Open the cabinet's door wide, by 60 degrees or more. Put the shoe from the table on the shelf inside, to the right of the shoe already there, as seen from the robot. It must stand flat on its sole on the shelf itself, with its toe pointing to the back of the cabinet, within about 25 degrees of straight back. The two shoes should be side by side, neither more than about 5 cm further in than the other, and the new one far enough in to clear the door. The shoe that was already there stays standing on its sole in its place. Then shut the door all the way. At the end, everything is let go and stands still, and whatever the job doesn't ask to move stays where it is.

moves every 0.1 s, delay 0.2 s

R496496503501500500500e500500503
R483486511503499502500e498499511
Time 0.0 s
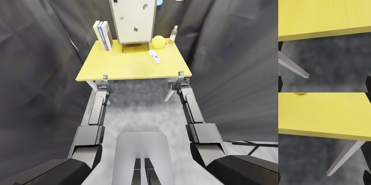C559 R572625352507549587599483501100e581605235 L436631348489556582599515503099e433606231

R466468524507497504500e496497525
R448444538512495505500e495494541
R434425542515494507500e492490552
R419413539516492509500e488486558
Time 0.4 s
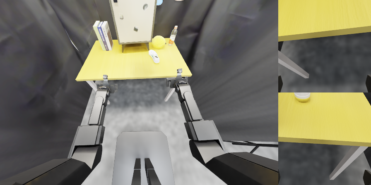C559 R565616360505543590599487501100e581604243 L436631348489556582599515503099e433606231

R409406531517489510500e485480562
R404401521517488509500e484473565
R405401508515487508500e483466566
R403405496514485508500e482460565
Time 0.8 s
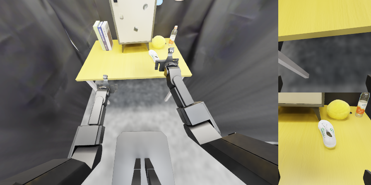C559 R535581373493524597600499507100e577595266 L436631348489556582599515503099e433606231

R408412484513485506500e481455561
R413424475511485503500e480451555
R422436468509486501500e480449549
R431450465507487499500e481449541
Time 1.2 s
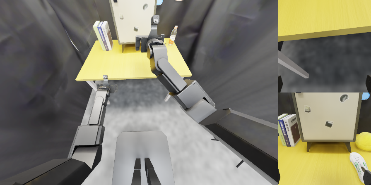C559 R502547370476507597597507524100e571578289 L436631348489556582599515503099e433606231

R442461464506488498500e482452534
R452473467505490497500e484457526
R463482471504492496500e486464519
R472489477502494496500e489473513
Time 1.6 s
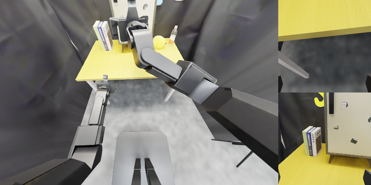C559 R481531359464501593593504536100e565560304 L437631348489556582599515503099e433606231

R482494484501495498500e492483508
R488498490501496499500e495493503
R493499494
R495500495
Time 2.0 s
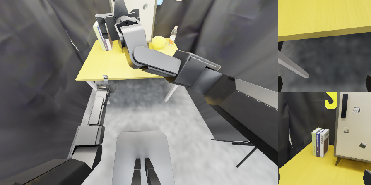C559 R475528354459501591591500541100e562552308 L437631348489556582599515503099e433606231

R495500495
R495500495
R495500495
R496499496
R496499497
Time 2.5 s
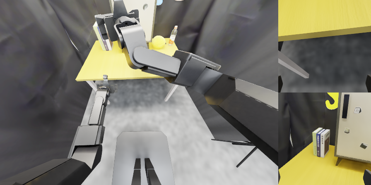C559 R474529353459501591591500541100e562552308 L437631348489556582599515503099e433606231

R497499498
R499499499
hold
hold
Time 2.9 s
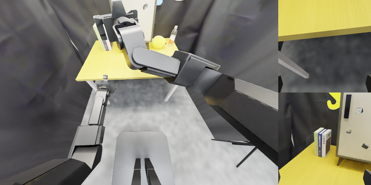C559 R473528352458501591591500542100e561551308 L437631348489556582599515503099e433606231

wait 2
L501500501e500500501
L502499503500498500500e501500504
L506497505500495500500e503500508
L512494509500494500500e505500514
L516490514501493500500e507499520
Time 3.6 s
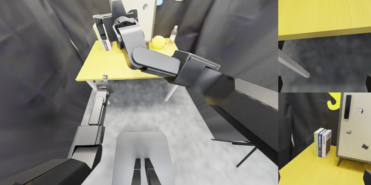C559 R473528352458501591591500542100e561551308 L436632348485556581599515508099e433606233

L520488514502492499500e510499523
L525488512501491499500e512498524
L526489510501490499500e512498525
L528487510502490498500e513496527
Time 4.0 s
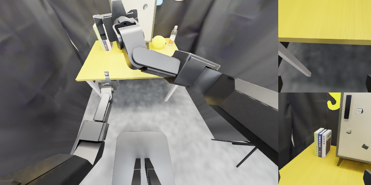C559 R473528352458501591591500542100e561551308 L440626352473554579596514524099e435605239

L527487507501490498500e513496527
L527487504502490498500e513495525
L526487503503491498500e513494525
L526489501502492498500e512494523
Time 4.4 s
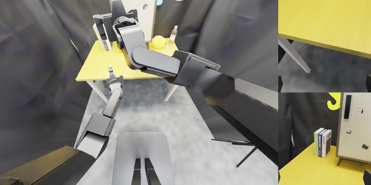C559 R473528352458501591591500542100e561551308 L448619353461553575591508542099e439604249

L523489499502492498500e512494522
L522489499502494498500e511494519
L519491500502495498500e510495516
L514494500502496499500e508496512
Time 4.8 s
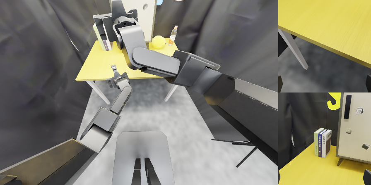C559 R473528352458501591591500542100e561551308 L456614352454552572585502553099e443602256

L510497501e505497508
L505500502e503498505
L502502502
L502501502
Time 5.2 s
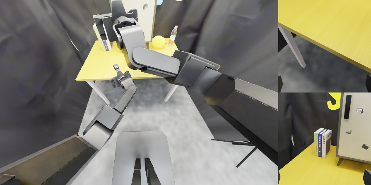C559 R473528352458501591591500542100e561551308 L459612351452552571583499556099e445601259

L502502502
L502501502
L502501501
hold
hold
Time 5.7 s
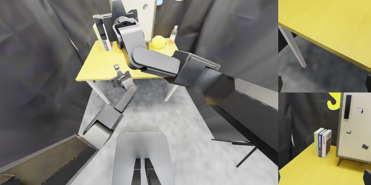C559 R473528352458501591591500542100e561551308 L459613351452552571583500556099e445601260

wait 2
B505499497
B510499493
B515498490
B518498489
B520497487
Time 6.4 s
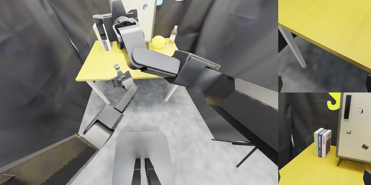C559 R474529353458501591591500542100e562552309 L460614352452552571583500556099e445602260

B520497487
B520496487
B520496487
B520496487
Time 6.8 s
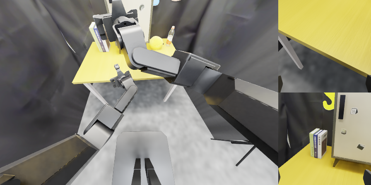C559 R475528354458501591591500542100e562552310 L461613353452552571583500556099e446601261

B520497487
B520497487
B520497487
B520497487
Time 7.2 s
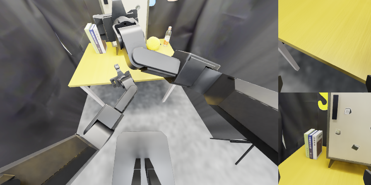C560 R476527350457501590590500543100e564550307 L462612350451552570582500557099e449600257

B520496487
B520496487
B520496486
B520497486
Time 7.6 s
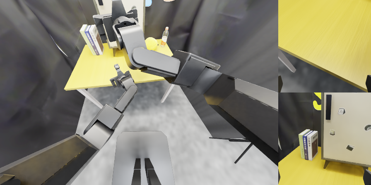C560 R476529353458501591591500542100e564552308 L462613352452552571583500556099e447601260

B520497487
B520497487
B520497487
B520497487
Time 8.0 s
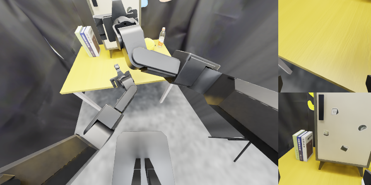C559 R477528354458501591591500542100e564551309 L463613353452552571583500556099e448601261

B520497487
B520497487
B520496487
B520496487
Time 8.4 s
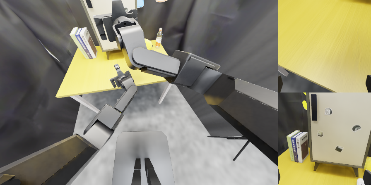C558 R473528355458501591591500542100e561551311 L459612355452552571583500556099e445600263

B520496487
B520497487
B520497487
B520497487
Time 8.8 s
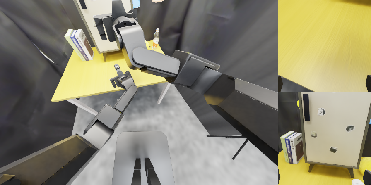C559 R477533353458501591591500542100e565556309 L463617352452552571583500556099e449605260

B520497486
B520497486
B520497487
B520497487
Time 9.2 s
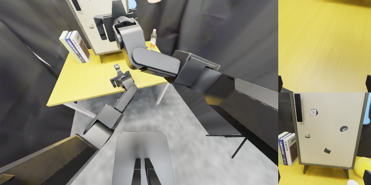C559 R474526353458501591591500542100e561549309 L460611353452552571583500555099e445598261

B520497487
B520496487
B520496487
B520496487
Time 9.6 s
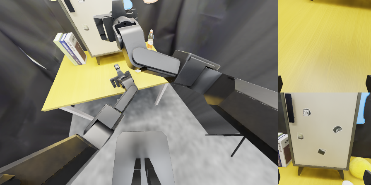C559 R477527357458501591591500542100e565550313 L463611356452552571583500556099e448599264

B520497487
B520497487
B520497487
B520497487
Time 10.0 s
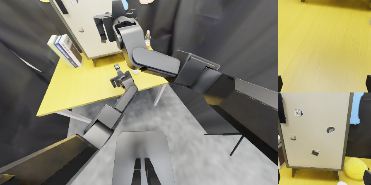C559 R479529355458501591591500542100e567552310 L465614354452552571583500556099e450601262

B520497487
B520497486
B520497486
B520497487
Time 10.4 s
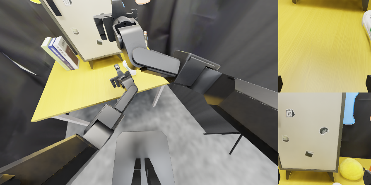C559 R474527354458501591591500542100e562551310 L460612353452552571583500556099e445600261

B520497487
B520497487
B520497487
B520497487
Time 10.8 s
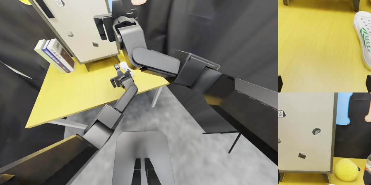C560 R477532353459501591591500541100e564556307 L463617352453552571583500555099e447605261

B520497487
B520497487
B520497486
B520497486
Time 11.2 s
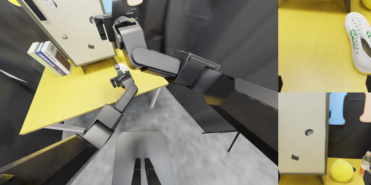C559 R480531358458501591591500542100e568554313 L466615357452552571583500556099e451603265

B520497487
B520497487
B520497487
B520497487
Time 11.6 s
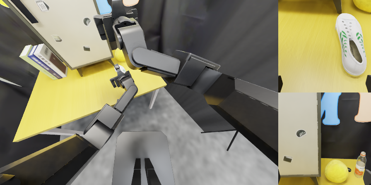C560 R476533351458501591591500542100e564556307 L462617350452552571583500556099e447605259

B520497487
B520497487
B520497487
B520497487
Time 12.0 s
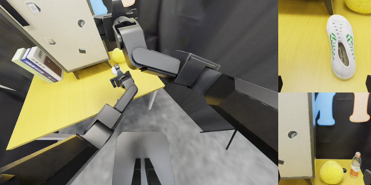C559 R470529358455501589589500545100e559552316 L456613357450552569581500558099e444601264

B520497487
B520497487
B516497490
B511498494
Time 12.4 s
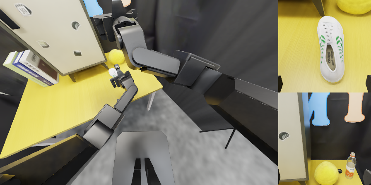C559 R475530355457501590590500543100e562553311 L461614354451552571582500557099e446602262

B506498497
hold
hold
hold
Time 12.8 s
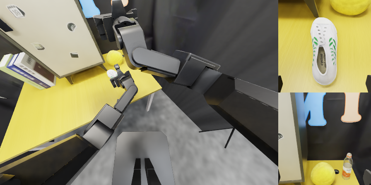C560 R476528354457501590590500543100e564551311 L462612353451552570582500557099e449600261

hold
L499514503
L497529506501500500500
L497541504
L493543503497499499500
L492546502497499499500
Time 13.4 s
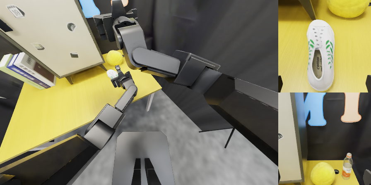C560 R476528354456501590590500544100e564551311 L461618357451548573583499556099e450601261

L491541501497499499500
L491537504496499499500e502498504
L489532508497499499500e500496509
L487523512
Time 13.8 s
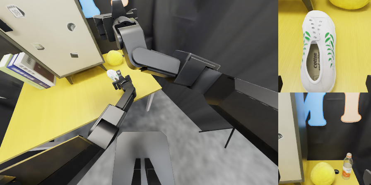C560 R476528354456501590590500544100e564551311 L459632360452549573583498556099e453601261

L489510510
L493509507
L495511507
L494510507
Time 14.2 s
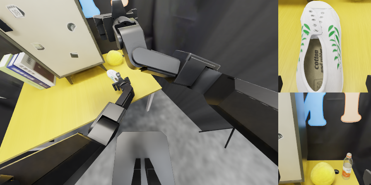C560 R476528354456501590590500544100e564551311 L456638363451549573583500556099e453600263

L495507506
L497507505
L498507505e498495510
L497507505e497494511
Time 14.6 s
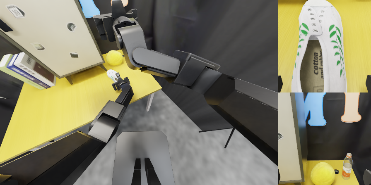C560 R476528354456501590590500544100e564551311 L453641366451549572583500556099e453599265

L495503507
L495504504
L495504501
L496502501
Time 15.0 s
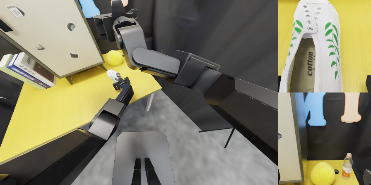C560 R476528354456501590590500544100e564551311 L454643368452550572583499556099e453597268

L497500501
L498499501
L497499501
L497499502
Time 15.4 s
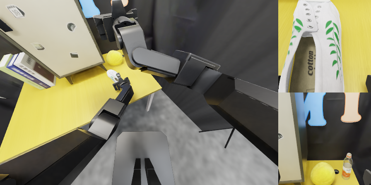C560 R476528354456501590590500544100e564551311 L454644367452550572583500556099e453597268

L497499502
L497499501
L497501499
L497501499
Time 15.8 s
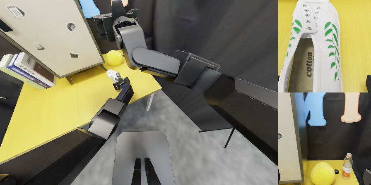C560 R476528354456501590590500544100e564551311 L454643368452550572583499556099e453597268

L498501499
hold
hold
hold
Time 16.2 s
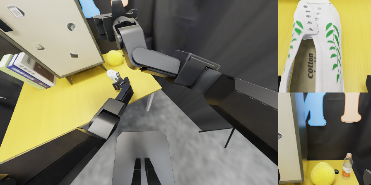C560 R476528354456501590590500544100e564551311 L454643368452550572583499556099e453597268

L500501499500499500460
L500501499500500500460
L502502499500500500460
L503501500500501500460
L503501500500501500460
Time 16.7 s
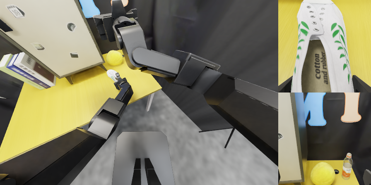C560 R476528354456501590590500544100e564551311 L453643368451550572582499557065e453597268

L503501500500500500460
L501480493
L499460486
L496452474504503501490
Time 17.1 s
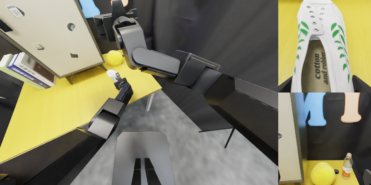C560 R476528354457501590590500543100e564551311 L453642367451553569582500558065e450598266

L493450469507504502490
L494459468507504502490
L499473469506504500490
L500480469506504500490
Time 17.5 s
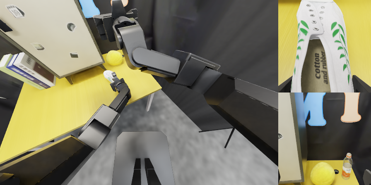C560 R476528354456501590590500544100e564551311 L450631353452554569583502556065e441600257

L497484467505504500490
L494484466504503501490
L494483468505503501490
L496482468505504500490
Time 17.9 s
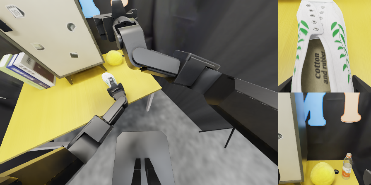C560 R476528354456501590590500544100e564551311 L449629338455553572585501552065e433602245

L496483466504503500490
L495484466504503500490
L496485467504503500490
L495484466504503500490
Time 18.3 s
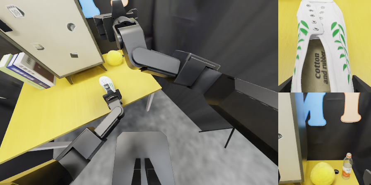C560 R476528354456501590590500544100e564551311 L447627325458553574587501549065e427602232

L495484469504503500490
L497485480504502500490
L498486485504501500490
L498485487505501501490
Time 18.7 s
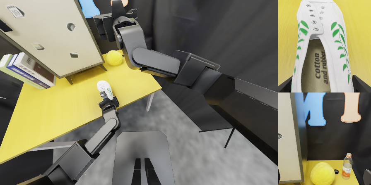C560 R476528354456501590590500544100e564551311 L445627312461553575589501546065e422601221

L496487484504502501490
L497490485
L498489490
L499488493503501499490
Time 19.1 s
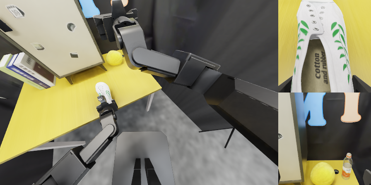C560 R476528354456501590590500544100e564551311 L444626306461551577589501545065e420599215

L499488494503501500490
L497490492
L499491493
L499489494503501500490
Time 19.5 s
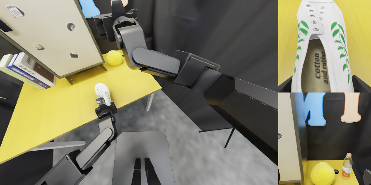C560 R476528354456501590590500544100e564551311 L444625303462551577590501544065e418598212

L499489497503501500490
L499490499
L500491500
L500491500
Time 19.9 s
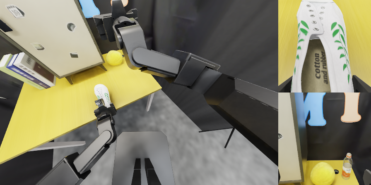C560 R476528354456501590590500544100e564551311 L444624302462551577590501544065e418598211

L500491500
L500494500
L500496500
L500498500
